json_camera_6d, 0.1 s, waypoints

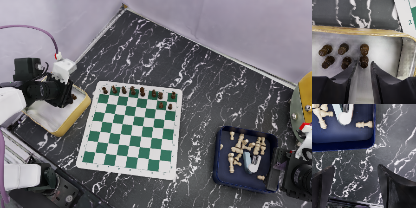R 326 202 575, 9 9 99, 97 23 -11, 69. L -319 -23 807, 29 -11 95, 87 45 -21, 21. Camera 768, -1 -40 -92
{"right": {"position": [0.326, 0.202, 0.575], "rotation": [0.242, -0.968, 0.066, 0.966, 0.234, -0.110], "gripper": 0.069}, "left": {"position": [-0.319, -0.023, 0.807], "rotation": [0.399, -0.889, -0.227, 0.870, 0.445, -0.213], "gripper": 0.021}}

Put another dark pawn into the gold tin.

{"right": {"position": [0.325, 0.203, 0.576], "rotation": [0.242, -0.968, 0.064, 0.967, 0.235, -0.101], "gripper": 0.070}, "left": {"position": [-0.318, -0.020, 0.788], "rotation": [0.399, -0.890, -0.222, 0.870, 0.444, -0.215], "gripper": 0.020}}
